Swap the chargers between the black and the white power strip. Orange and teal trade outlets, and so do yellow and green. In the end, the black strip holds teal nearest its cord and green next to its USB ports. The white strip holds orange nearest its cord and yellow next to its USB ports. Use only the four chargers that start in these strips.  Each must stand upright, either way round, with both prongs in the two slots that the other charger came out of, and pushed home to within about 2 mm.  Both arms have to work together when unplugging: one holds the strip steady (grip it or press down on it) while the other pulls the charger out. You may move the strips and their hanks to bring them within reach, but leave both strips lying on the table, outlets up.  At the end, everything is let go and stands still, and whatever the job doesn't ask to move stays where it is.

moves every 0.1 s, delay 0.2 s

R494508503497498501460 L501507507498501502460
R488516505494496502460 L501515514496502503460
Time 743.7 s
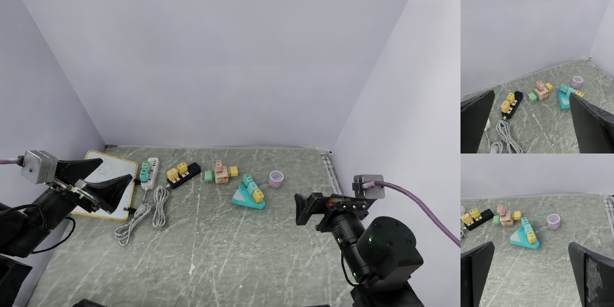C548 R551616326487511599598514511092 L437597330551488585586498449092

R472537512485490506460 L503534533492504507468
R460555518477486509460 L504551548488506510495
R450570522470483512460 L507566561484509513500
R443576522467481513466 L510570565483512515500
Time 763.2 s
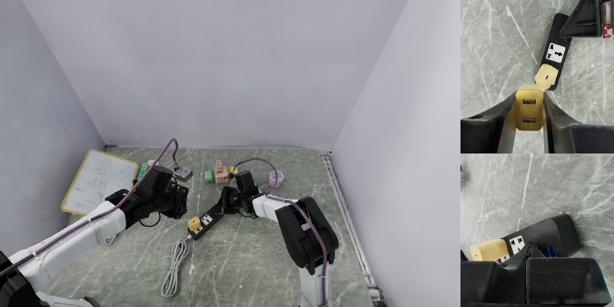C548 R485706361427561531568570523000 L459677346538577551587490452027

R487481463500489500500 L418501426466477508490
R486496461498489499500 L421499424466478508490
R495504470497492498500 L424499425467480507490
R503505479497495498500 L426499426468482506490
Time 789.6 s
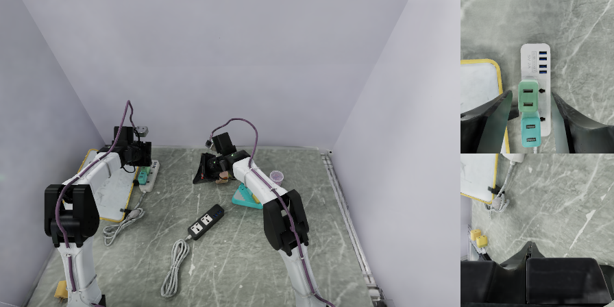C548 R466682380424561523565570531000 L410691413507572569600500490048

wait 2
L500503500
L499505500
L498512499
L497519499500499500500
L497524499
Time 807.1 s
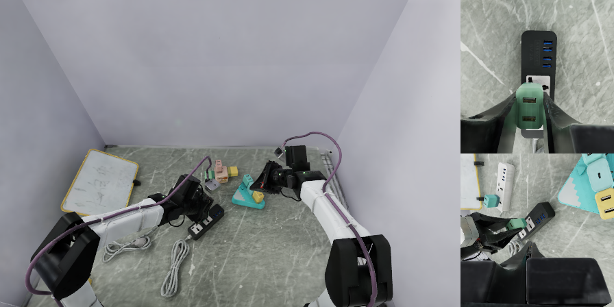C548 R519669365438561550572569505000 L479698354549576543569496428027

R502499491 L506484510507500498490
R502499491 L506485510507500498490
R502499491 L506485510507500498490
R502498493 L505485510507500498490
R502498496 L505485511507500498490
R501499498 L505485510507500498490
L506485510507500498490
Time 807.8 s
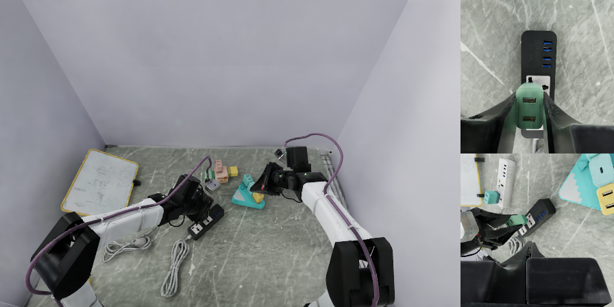C548 R520669363437560549571570506000 L479698354549576543569496428027

L506484510507500498490
L505483510507500498490
L505481510507500498490
L505479509507500498490
L505478508507500498490
L505478508507500498490
L505478508507500498490
L505479508507500498490
L505478508507500498490
L505479508507500498490
L505479508507500498490
L505479508507500498490
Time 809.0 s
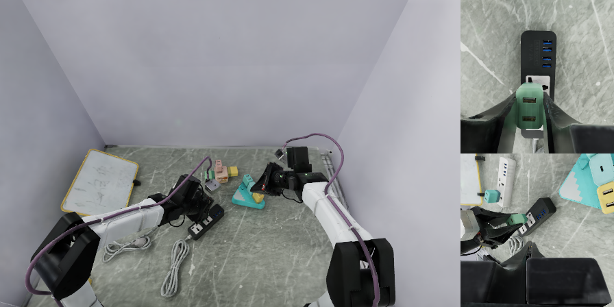C548 R520669363437561548571570506000 L479698354549576543569496428027

L505479508507500498490
L505479508507500498490
L505479508506500498490
L505479508506500498490
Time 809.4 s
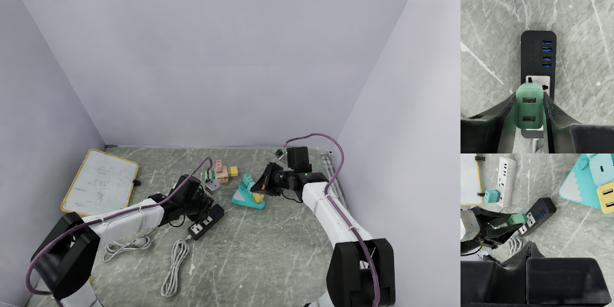C548 R520669363437561548571570506000 L479698354548576543569497428027

L505479508506500497490
L505479508506500497490
L505479508506500497490
L505479508506500497490
L505479508506500497490
L505479508506500498490
L504480508506500498490
L503486507505499498490
L500493504
L500497504
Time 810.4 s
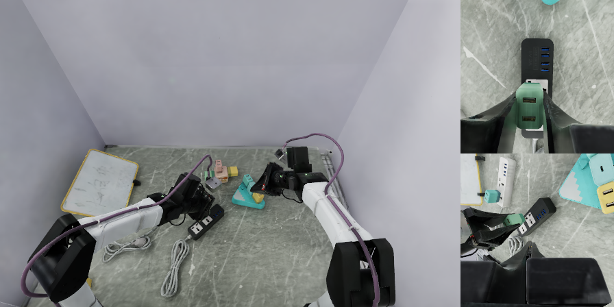C548 R520669363437561548571570506000 L481694355551573545568498427027

L500497504
L500497504
L500497504
L500497504
L500497504
L500497503
L500499503
L500501503
L500504502
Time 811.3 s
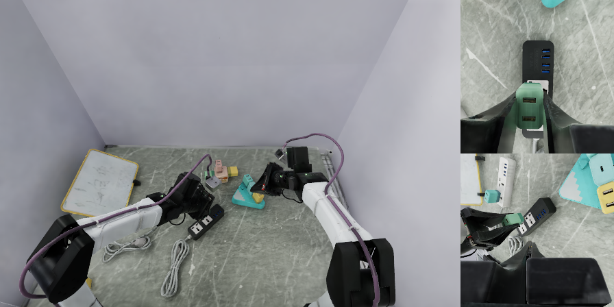C548 R520669363437561548571570506000 L481694355550573546569499427027

L499507501
L498509500
L497510499
L496511498
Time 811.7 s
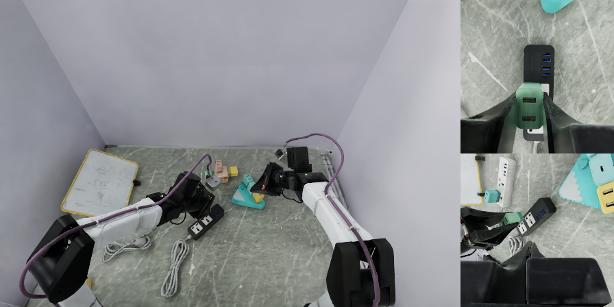C548 R520669363437561548571570506000 L482693356552571548569499427027

L496510498
L496510498
L496510498
L496510498
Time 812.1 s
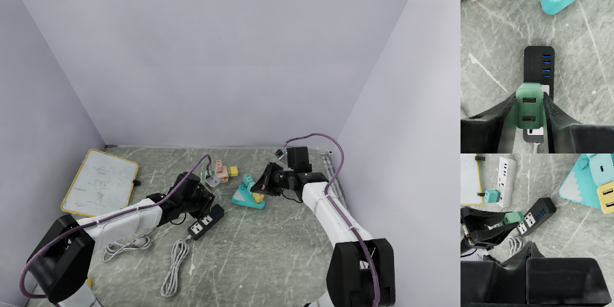C548 R520669363437561548571570506000 L482693356552571548569499427027

L497509498
L498507499
L499505500
L499504501
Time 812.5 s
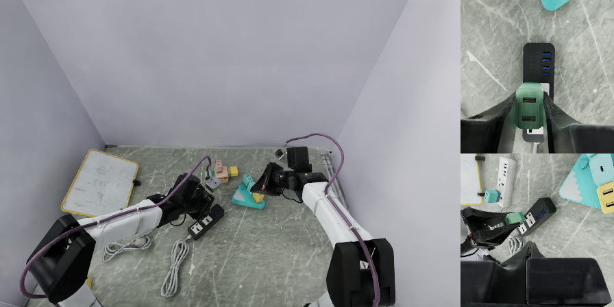C548 R520669363437561548571570506000 L481694356551572547569499427027

L498504500
L498505500
L499504500
L499504500
L499504500
L499504500
L499504500
L499504500
L499504500
L500504500
L500504499
L500504499
L500503500
L500503500
L500503500
L500503500
L499504500499500501490
L499506500
L498509500498500502490
L498512500497500502490
L498514499497500503490
L499514499496500503490
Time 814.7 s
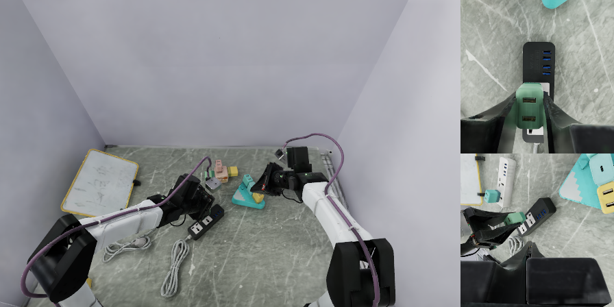C548 R520669363437561548571570506000 L481696356551572547569499427027

L499513499497500502490
L499512499497500502490
L499512498497500502490
L499512498496500502490
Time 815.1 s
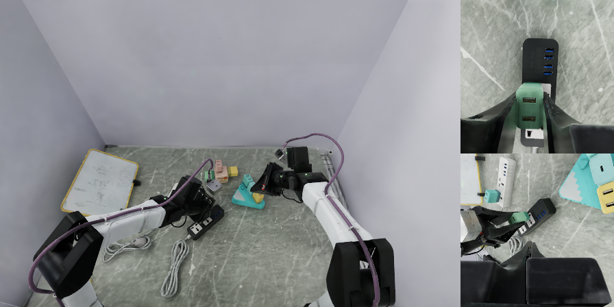C548 R520669363437561548571570506000 L481700355549574545569499427027

L497513496496500503490
L496514494495500503490
L489526484490500507490
L482537475486500510490
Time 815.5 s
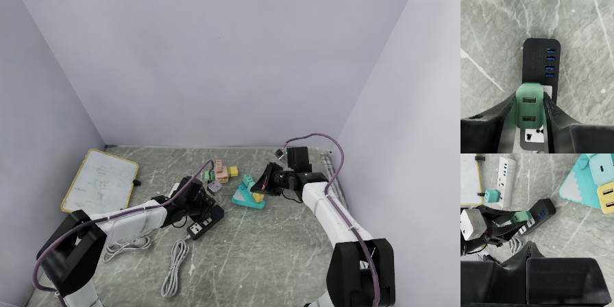C548 R520669363437561548571570506000 L481701356549575545569499427027

L473550462481500514490
L463564450475500518490
L454575437470500522490
L445583425464500526490
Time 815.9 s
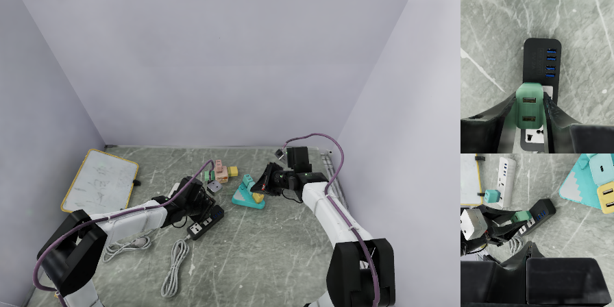C548 R520669363437561548571570506000 L480702356549575546569500427027

L500500500500500500490
L500500500500500500490
L501500498
L500501498
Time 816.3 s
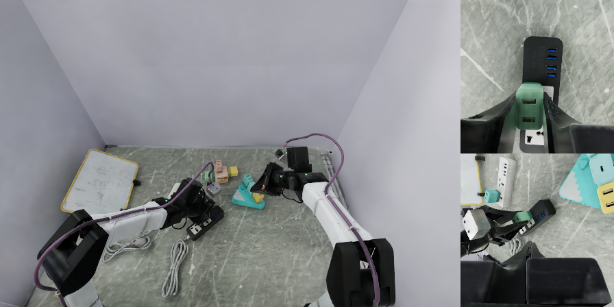C548 R520669363437561548571570506000 L480703355548575545569500427027

L500499500500500500523
L501497501501500499523
L500493499499500500522
L498490496498500501500
L497473494497500502500
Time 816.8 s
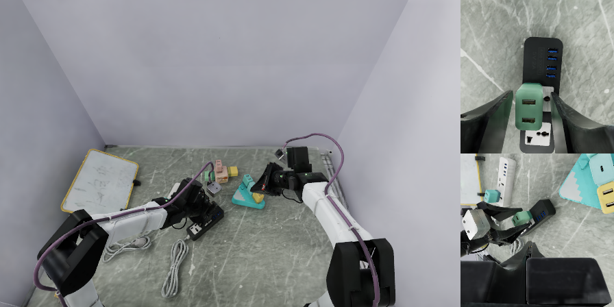C548 R520669363437561548571570506000 L480703356549575546569500427047

L496455494497500502500
R489500502501498500500 L485440498499497500500
R479501504502496500500 L472434499501495499500
R452502507503491500500 L444451497501490499500
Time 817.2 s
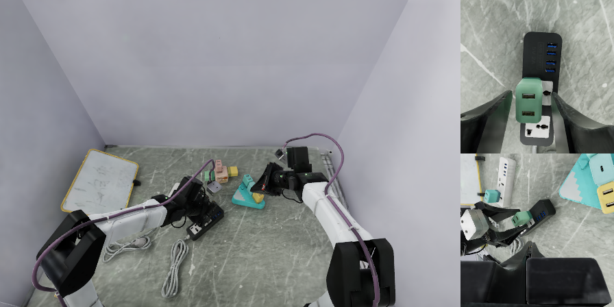C548 R520669363437561548571570506000 L480699355547577543569499427048

R428504512505486501500 L421470498500485499500
R410508516504483501500 L406487497499482499500
R404509519504484501500 L403497493497482499500
R407511516501485500500 L425500501500486498500
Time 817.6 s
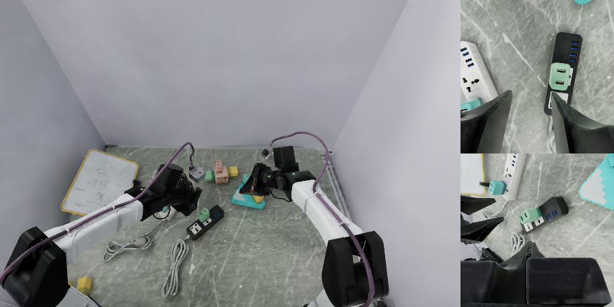C548 R502671362430560538569570518000 L459683358541573555579501439048

R409513512499485499500 L446500509503490496500
R419519509497487498500 L478507517505497496500
R429527504494489496500 L499512523506501496500
R445533506495494496500 L511511523505503496500
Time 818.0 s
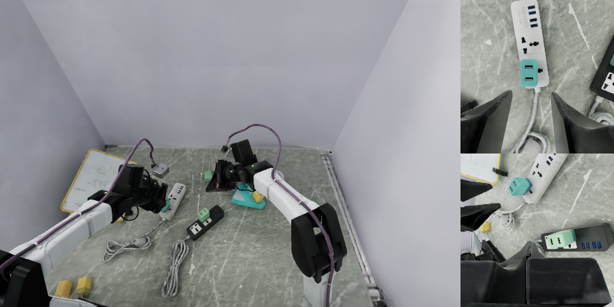C548 R473674366422558524563570533000 L436685361531573561589501454048

R454535512498498498500 L512513519503502497500
R461535517501501500500 L508510506499502498500
R462533522503503502500 L505506497497502499500
R461530524505503503500 L503504495497501499500
